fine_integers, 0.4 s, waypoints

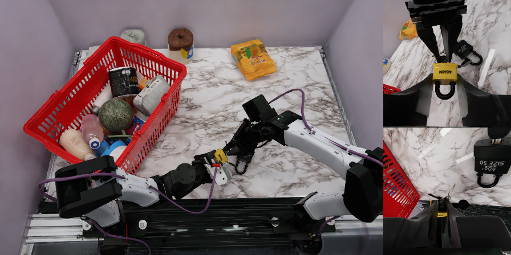R 220 -76 101, 21 42 -88, -52 -72 -47, 17. L 184 -34 105, 58 -79 -18, -75 -45 -48, 44. Camera -162 56 938, 49 -1 -87, -2 -100 0
21955,-7591,10142,-25318,7935,-1043,1735,18448,-3398,10499,16651,-14712,18185,4377

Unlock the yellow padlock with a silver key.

21097,-6881,10228,-27455,8728,1817,0,18386,-3576,10701,16422,-14694,18158,0
